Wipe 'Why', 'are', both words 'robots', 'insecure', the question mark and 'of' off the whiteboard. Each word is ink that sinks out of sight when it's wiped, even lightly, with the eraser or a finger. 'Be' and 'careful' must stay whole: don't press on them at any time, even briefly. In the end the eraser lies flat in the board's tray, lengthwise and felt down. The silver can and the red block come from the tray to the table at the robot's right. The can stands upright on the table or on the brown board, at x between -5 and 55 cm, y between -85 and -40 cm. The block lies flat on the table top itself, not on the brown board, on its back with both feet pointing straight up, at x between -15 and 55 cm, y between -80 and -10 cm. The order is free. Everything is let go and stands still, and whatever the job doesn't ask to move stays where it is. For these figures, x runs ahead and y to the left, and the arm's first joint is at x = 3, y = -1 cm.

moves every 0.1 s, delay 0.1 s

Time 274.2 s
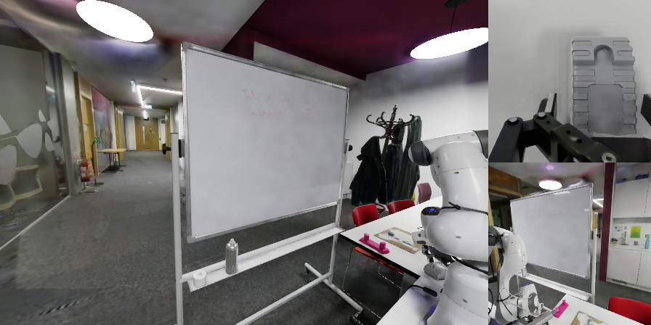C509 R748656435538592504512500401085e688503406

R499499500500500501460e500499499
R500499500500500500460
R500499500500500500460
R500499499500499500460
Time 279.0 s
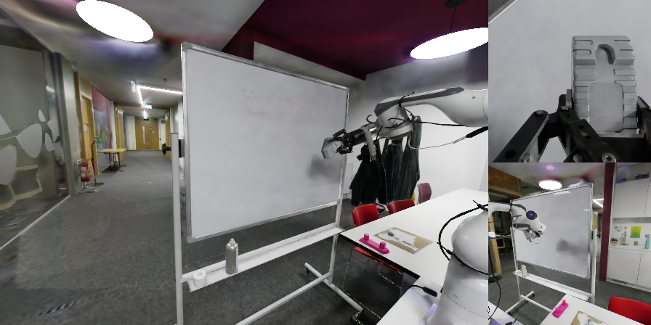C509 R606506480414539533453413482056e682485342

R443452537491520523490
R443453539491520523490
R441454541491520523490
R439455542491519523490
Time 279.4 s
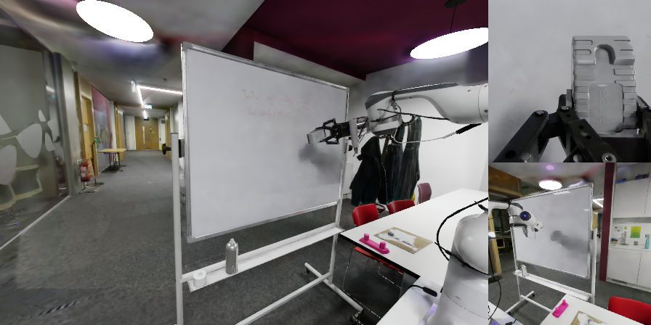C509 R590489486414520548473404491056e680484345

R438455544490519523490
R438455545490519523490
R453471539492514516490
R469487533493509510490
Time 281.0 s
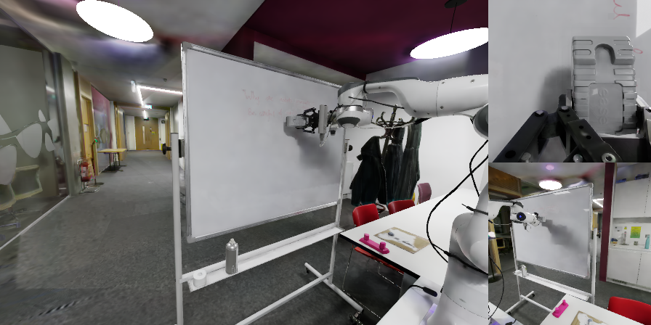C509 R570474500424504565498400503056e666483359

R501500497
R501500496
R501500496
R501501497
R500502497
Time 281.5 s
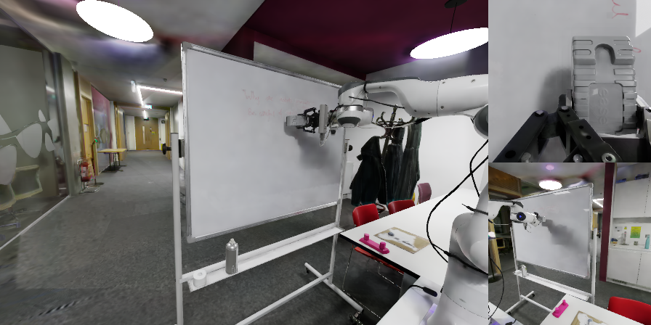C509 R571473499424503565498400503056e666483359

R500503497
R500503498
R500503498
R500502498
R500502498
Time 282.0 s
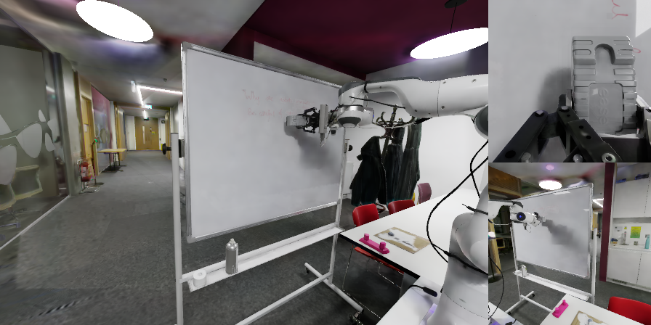C509 R571474499424504564498400503056e667483359

hold
hold
hold
hold
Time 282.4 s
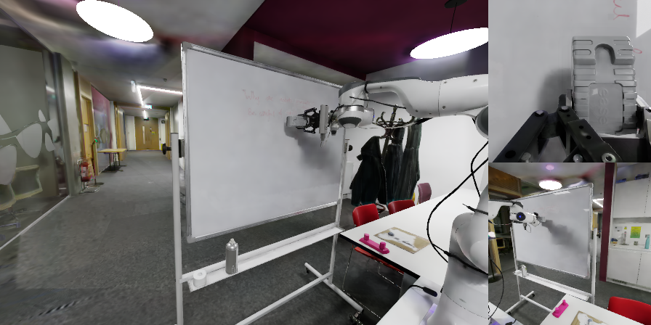C509 R571474499423504564498400503056e667483359

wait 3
R491489504
R481478508
R473467512
R467461518
R471469524
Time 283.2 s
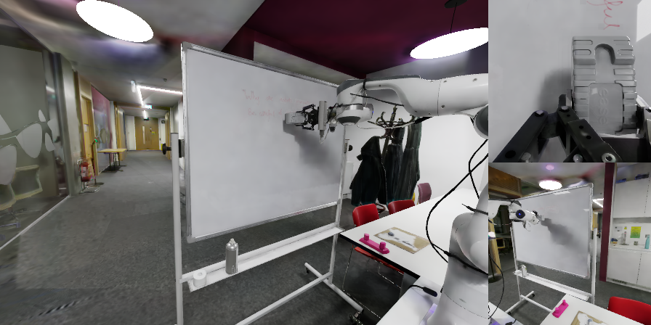C509 R567469497422505563496400503056e665483360

R476478529
R485487532500503502490
R490490531500503502490
R503490531
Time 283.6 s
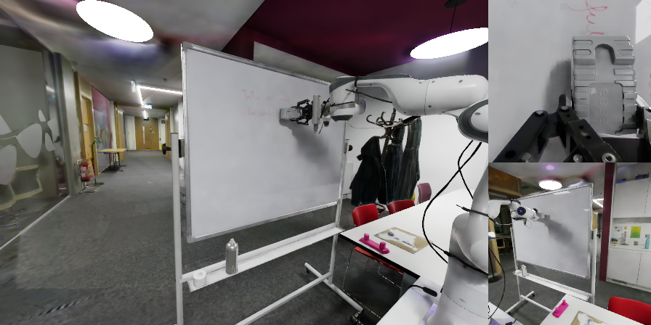C509 R560463502422505563497400504056e660483365

R513488530
R521487528
R524486527
R525481526
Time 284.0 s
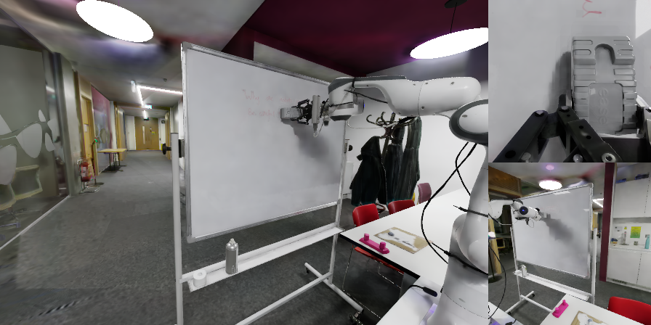C509 R566461507423504564497400504056e659484367

R524477525
R524470525
R523466526
R524465527
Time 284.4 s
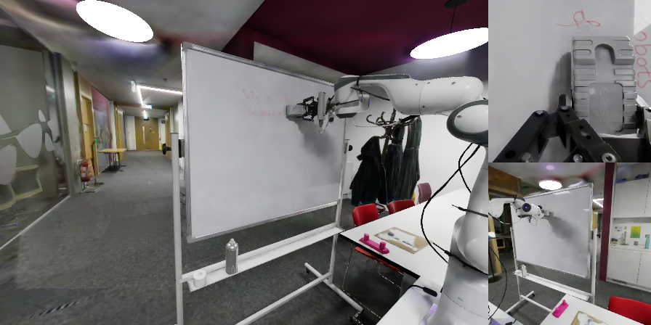C509 R574455512423504564497400504056e660484368

R524466529
R527471531
R529475533
R532482534501499500490
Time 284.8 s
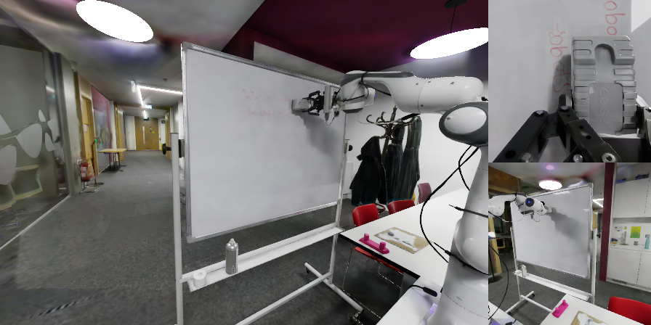C509 R584446517423504564498400504056e660484371

R533487534
R534489534
R534489533
R527490529
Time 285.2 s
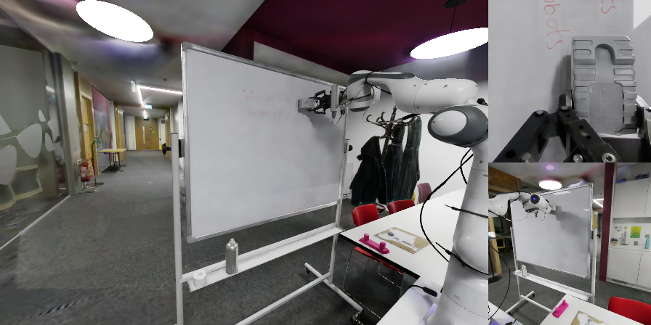C509 R596445524423506563496400505056e660485375

R521491525
R515491511
R513491499502499501490
R495491488503499502490
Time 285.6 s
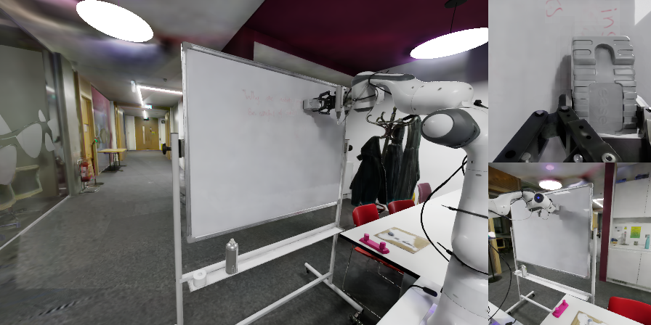C509 R603445527423506564497400505056e660486377

R479491480503499502490
R466494475
R459498475
R457500477
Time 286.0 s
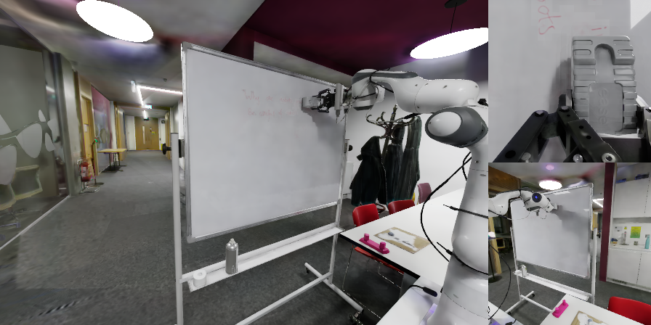C509 R595442521422504562498400504056e660485375

R462502481
R463502482
R463501482
R466501484
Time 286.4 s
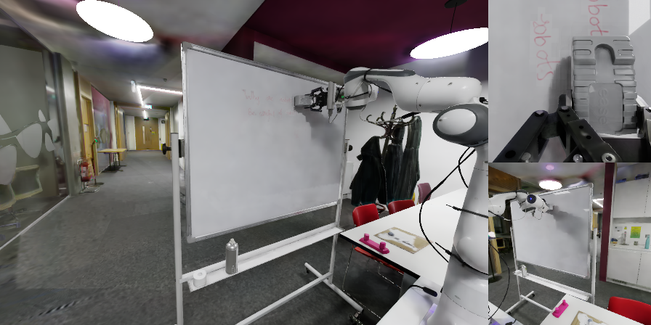C509 R583442516422504562497400503056e659484372

R464500483
R463500483
R465500484
R464500486
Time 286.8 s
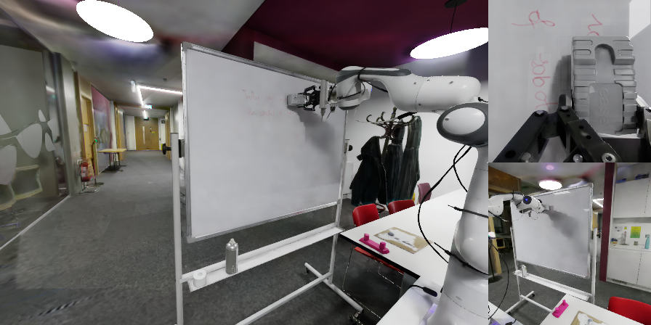C509 R571442510422504562497400503056e658484371

R463501488
R462501490
R459501493500503501490
R458501492500503501490
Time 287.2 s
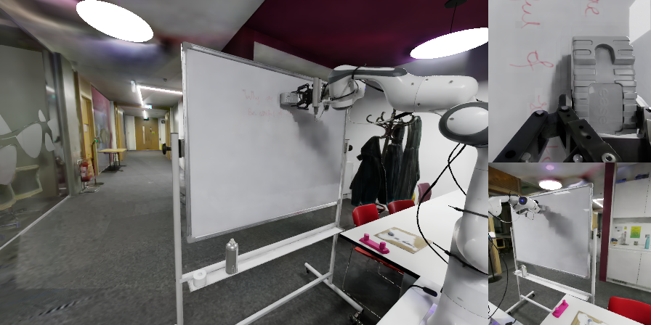C509 R558443503421504562497400503056e655485370

R457500490500503501490
R465498493500503502490
R465497492500503502490
R463496491500503503490
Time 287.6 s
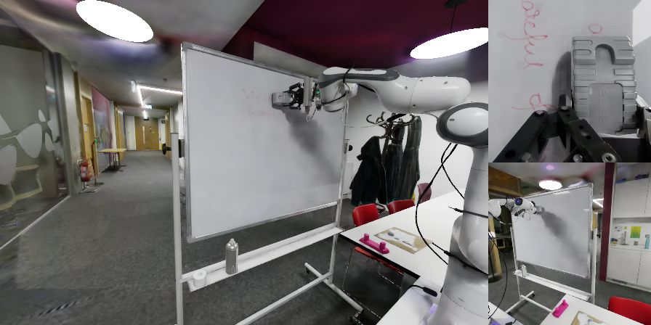C509 R546444498422506562495400504056e652485371

R468496493501502503490
R464496491501502503490
R462497491501502503490
R467496493501502503490
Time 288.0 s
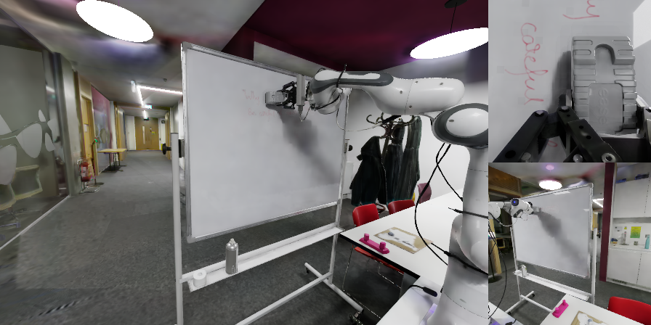C509 R536445492423506563495400504056e649486371

R463496492501502503490
R461496491501502503490
R465495493501502503490
R463496492501502504490
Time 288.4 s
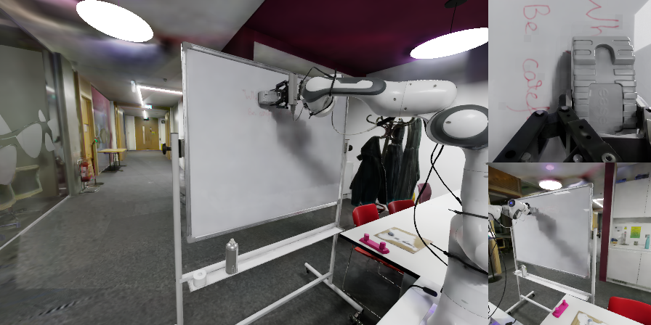C509 R525446486423507563495400504056e646487372

R461495491501502504490
R466494493501502504490
R462494491502501503490
R459494490502501503490
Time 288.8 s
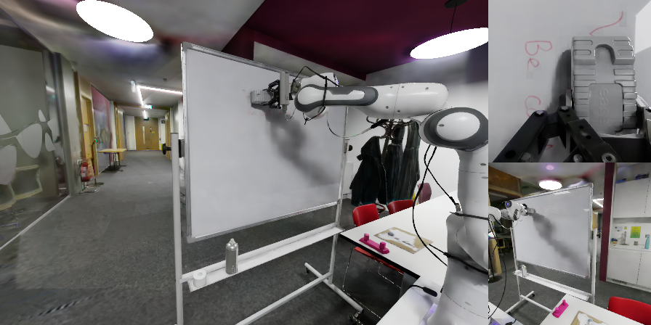C509 R516447482424507564495400505056e642488374

R464493492502501503490
R467493493502501503490
R471492495502501503490
R486498487501501502490
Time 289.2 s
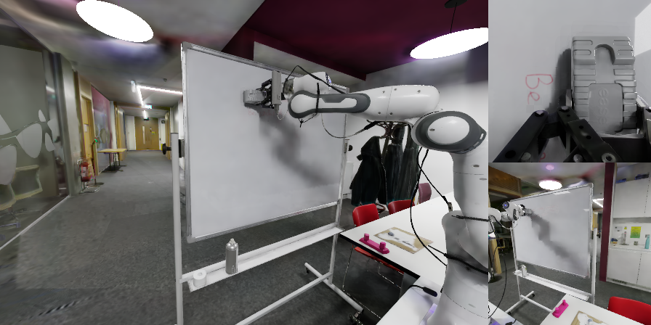C509 R507448478424506564496400504056e638490374

R499505478
R510511469
R513510475
R516523479496499500490
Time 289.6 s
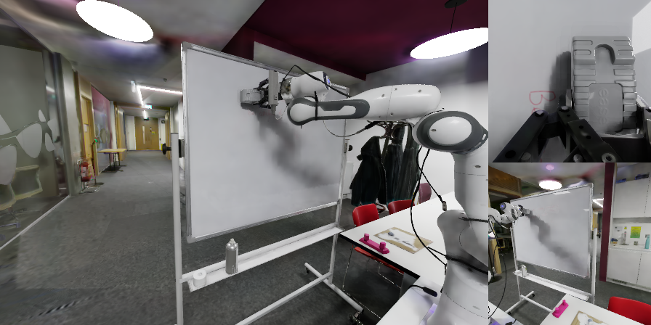C509 R506449471425505566496400503056e639489372

R515533483494499499490
R513543483493499498490
R511548483492498498490
R509549484492498498490
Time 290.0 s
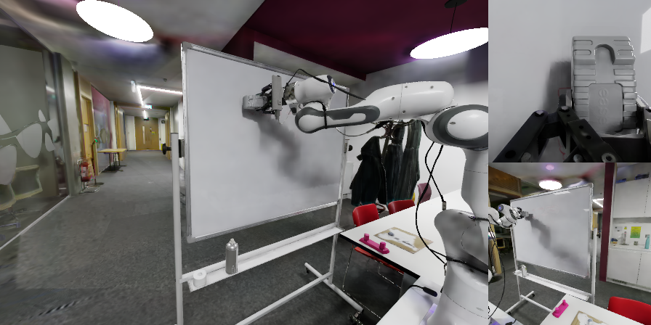C509 R509460468426511566493401509056e646486369

R508549485491498498490
R506534488494498499490
R506533488494497499490
R505534488494498498490
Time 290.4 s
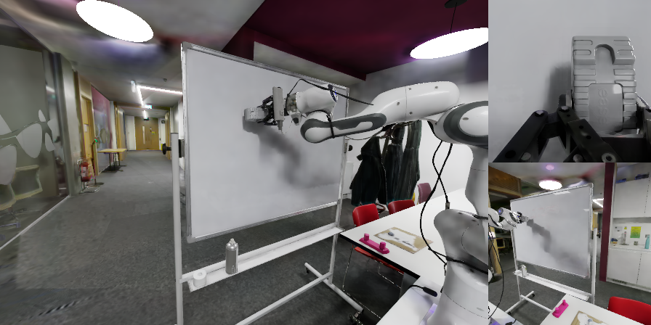C509 R511474466426518565490402516056e650485368

R505540487493498498490
R504530488494498499490
R504531488494498499490
R505533488494498498490
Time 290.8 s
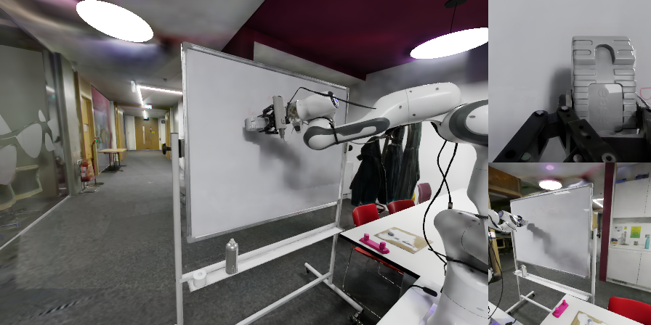C509 R512485464427525563487404523056e653484367

R505539488493498498490
R504529490495498499490
R504530490494498499490
R505532490494499499490
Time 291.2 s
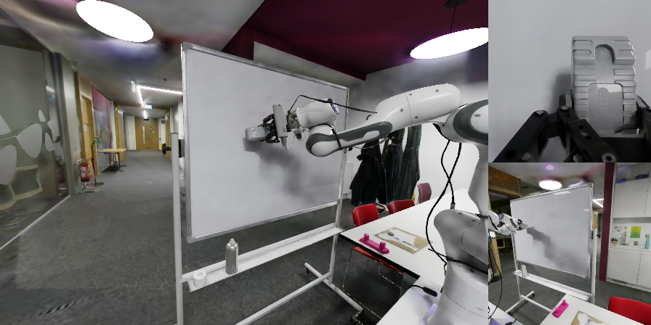C509 R513497462427532561483406528056e654484367

R505538489492499499490
R504528491494499499490
R504529492494499499490
R505531492493499499490
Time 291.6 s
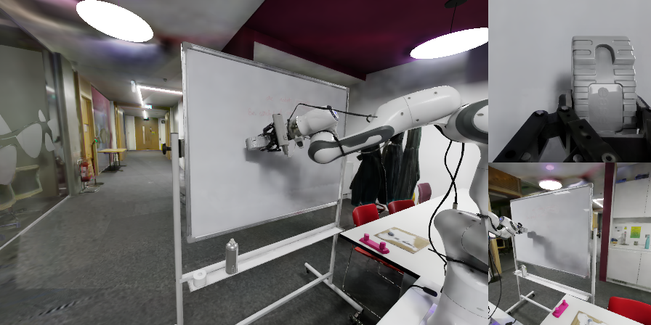C509 R515509460429538559479408534056e655484366

R505535492493499499490
R503527493494498500490
R503523493495498500490
R502519494496498500490
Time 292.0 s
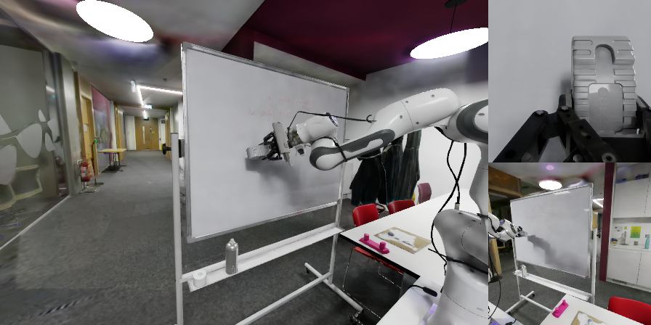C509 R516520458430544556477412541056e655484366

R501516494497498500490
R500513495
R500510496498498500490
R499507497
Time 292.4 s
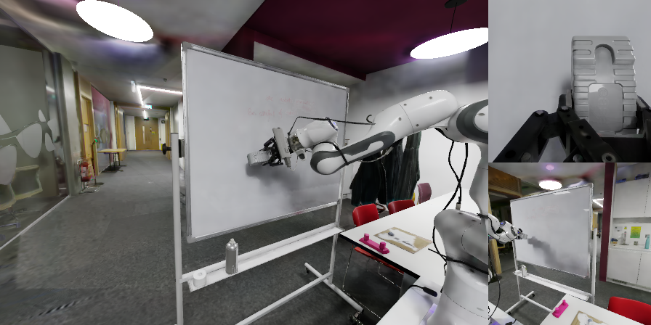C509 R517526457430547554476414544056e655484366

R499505497
R499504498499499501490
R499504499
R498504499499499501490
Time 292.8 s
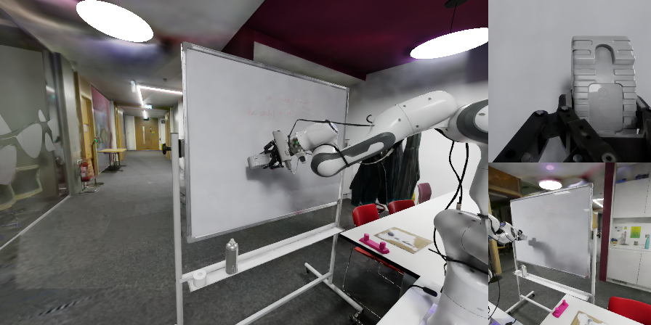C509 R517529456431549553475415546056e655484366

R498501499
R497498500
R497496500
R496495500
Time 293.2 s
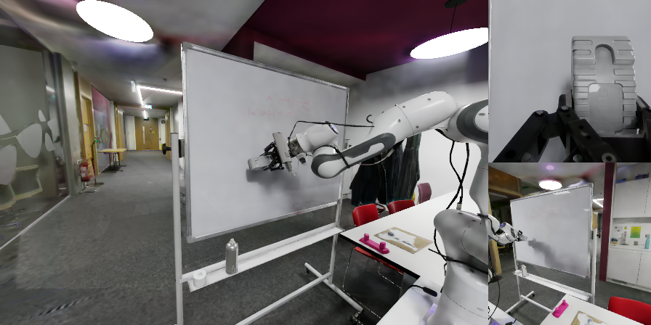C509 R518531456431550553474415547056e655484366

R496495500
R496495500
R497496501
R498498501
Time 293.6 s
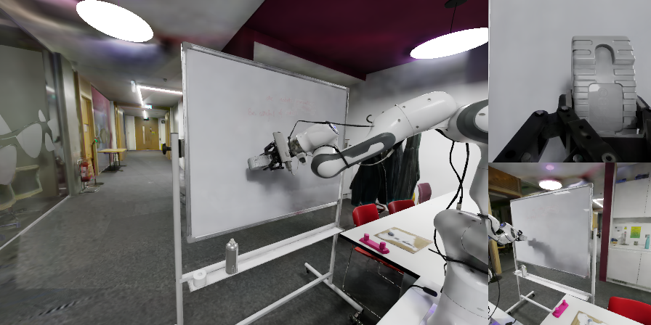C509 R517530456430549552475415547056e655484366

R498499501
hold
hold
R499501502
